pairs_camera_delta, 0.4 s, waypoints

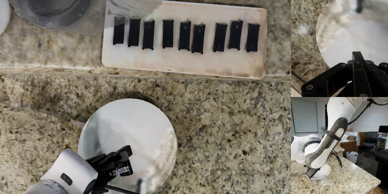R -40 112 740, 51 -28 82, -82 13 55, 2. Camera 803, -1 -12 -99

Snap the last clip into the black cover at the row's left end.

position x=-2 y=-2 z=+0 rotation rx=+0.1 ry=-0.1 rz=+0.1 grip=+1
